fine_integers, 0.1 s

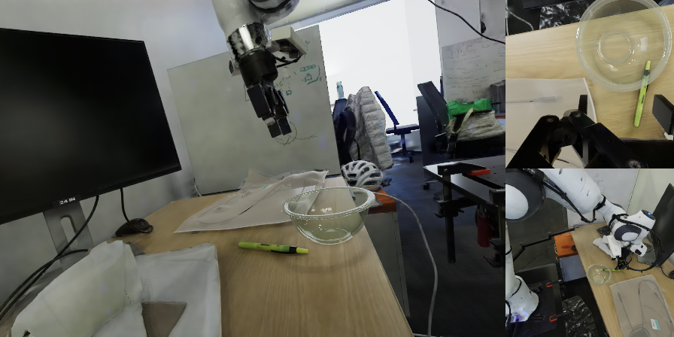R 547 19 220, -19 7 -98, 17 98 4, 69. Camera 463 565 242, 29 -95 -15, -95 -25 -21
54673,1908,22015,-2487,-29323,-820,6913

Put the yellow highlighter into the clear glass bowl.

60510,6963,16836,-4156,-29311,-544,6468
